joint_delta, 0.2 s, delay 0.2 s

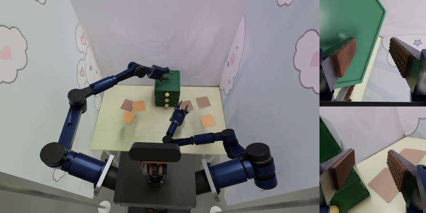R joints 142 -99 63 -17 -103 -35, 536 -161 146, 92 -36 -18, -40 -84 -37, 46. L joints -6 76 -48 -121 33 -68, 688 -48 282, 38 -66 -64, 31 -56 77, 46. Camera -187 -29 1282, 52 3 -85, 4 -100 -1

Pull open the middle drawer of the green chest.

R499498497484540449499 L500500500500500500499
